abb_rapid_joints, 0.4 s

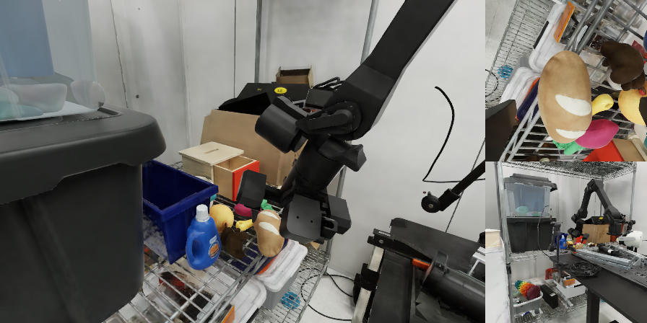R joints 3 128 62 0 7 -122, 434 -3 89, 40 -11 -91, 78 56 28, 86. Camera 256 324 357, 59 -72 -37, -77 -64 2
MoveAbsJ [2.6,127.9,62.0,-0.5,7.3,-122.2], vmax, fine, tool0;
g_MoveTo 86.0;

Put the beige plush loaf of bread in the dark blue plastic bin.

MoveAbsJ [3.9,131.3,62.7,2.0,10.8,-121.8], vmax, fine, tool0;
g_MoveTo 70.7;
